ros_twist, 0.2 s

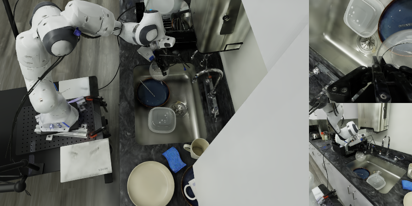R 597 81 116, 12 -43 -89, -29 85 -45, 6. Camera 394 -605 1152, 10 44 -89, 98 -20 1

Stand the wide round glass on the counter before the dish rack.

twist: {linear: {x: -0.094, y: 0.085, z: 0.001}, angular: {x: -0.01, y: 0.03, z: -0.12}}
gripper: {position: 0.000}
